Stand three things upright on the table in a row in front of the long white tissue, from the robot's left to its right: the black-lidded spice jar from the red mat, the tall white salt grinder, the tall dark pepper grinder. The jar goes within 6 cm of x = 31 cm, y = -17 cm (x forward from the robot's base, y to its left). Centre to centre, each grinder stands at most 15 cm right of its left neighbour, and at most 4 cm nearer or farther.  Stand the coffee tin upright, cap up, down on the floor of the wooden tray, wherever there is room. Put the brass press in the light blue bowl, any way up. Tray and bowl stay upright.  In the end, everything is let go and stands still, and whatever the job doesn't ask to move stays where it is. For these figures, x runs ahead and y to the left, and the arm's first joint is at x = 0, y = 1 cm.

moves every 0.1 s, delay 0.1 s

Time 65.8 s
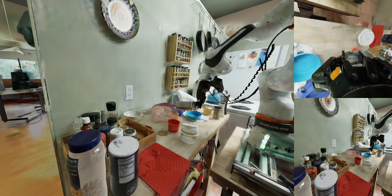C512 R583544414464585460437447443042e676421373

R445462482470521493490e463491518
R442475481469521493490e450489523
R440484482469520492490
R439493484469520492490
R438498484469519491490
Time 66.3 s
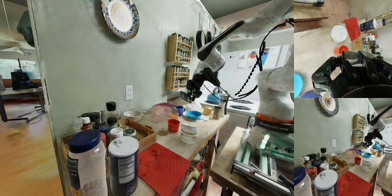C512 R565532408452569446426435483042e669419376

R438500485469519492490
R438501487469520492490
R437501488469520493490
R437500488469520493490
R435499487469519494490
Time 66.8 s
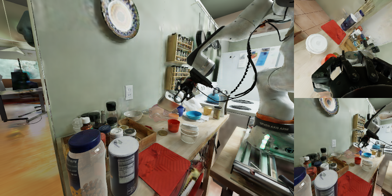C512 R547531402441553439424439522042e652418382

R434499486469519494490
R432499485469519494490
R431500483469519494490
R428501481469519495490
R425501480469519495490
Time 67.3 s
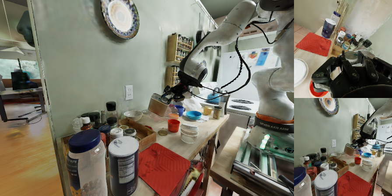C512 R524531397424533443435459563042e633420382

R420501478470518495490
R416501477470518496490
R417501477472516496490
R419503477475514497490
R434505482481510497490
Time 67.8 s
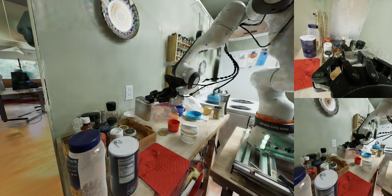C512 R498530390412518456454485587042e618424379

R448505487486506497490
R465505492491503497490
R477502497493502498490
R484501497495501498490
R487500496495501499490
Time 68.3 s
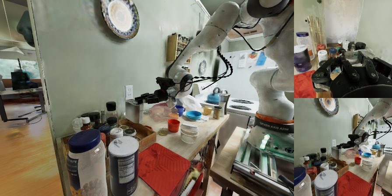C512 R486532387409515461460496591042e610429376

R488500495495500499490
R489500495496500499490
R490501494497500499490
R492502495
R496502497
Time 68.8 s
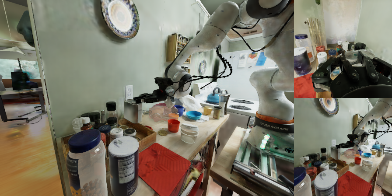C512 R484531387409514461460499592042e608429376

R499502499
hold
R501499502
R501498502
R501498502
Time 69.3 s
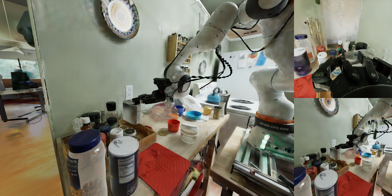C512 R482532386409514461460500592042e607430375

R502498501
R502498501
R502498500
R502498500
R502498499
R499501502
R496505505
R491510510
R486516515
R485524514
R486530511
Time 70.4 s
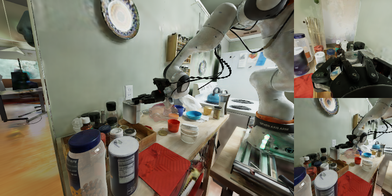C512 R481533389409515462461499592042e606431376

R489534506
R492536503
R494534501498498502490
R495531500499498502490
R495524500499499503490
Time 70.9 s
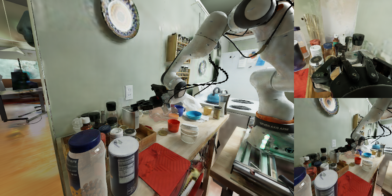C512 R480544391409517461461501592042e598437376

R495519500500499503490
R495512500500499503490
R496507500500499503490
R497504500500499504490
R497503500500499504490
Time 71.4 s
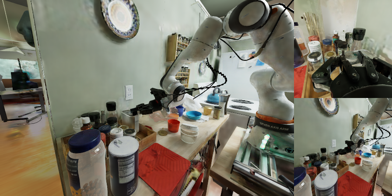C512 R479549391409517461461501592042e594440376

R498503499500499503490
R498504499500499503490
R498504499
R499503500
R499502500
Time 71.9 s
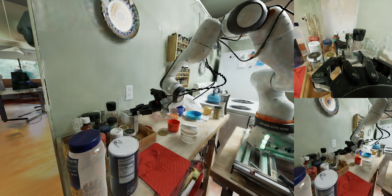C512 R478549391409515460460501592042e593441377

hold
hold
R500498499
hold
hold
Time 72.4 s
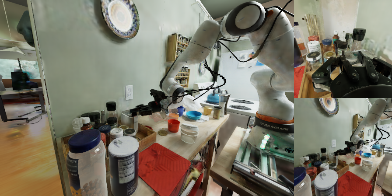C512 R478550391409514460460500592042e593442378

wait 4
R501499500500500500519
R501499500500500500519
R501499500500500500519
R502500500500500499512
R502503500
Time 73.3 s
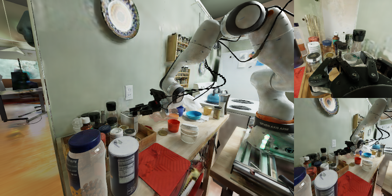C512 R478549391409513460460500592059e593442378

R503505500
R503505500
R503505500
R502504500
R502503500
R501502500
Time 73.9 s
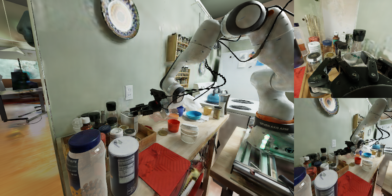C512 R478549391409513460460500592060e593442378

hold
R503495502
R506489503
R516477503
R525466502
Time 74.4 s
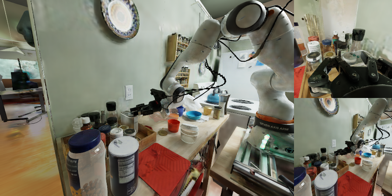C512 R479549392409514461460500592060e594441378

R533469491505492498500
R536475481509486497500
R537486471515478495500
R536494465520472494500
R539500459523469494500
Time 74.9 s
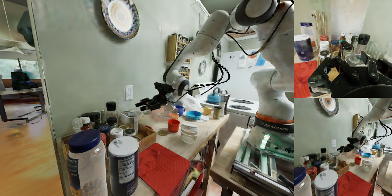C512 R489542388416522450447493585060e603433378

R542503456524467495500
R543503460525467497495
R543502465525466500495
R543501474525466501500
R543500480525466502500
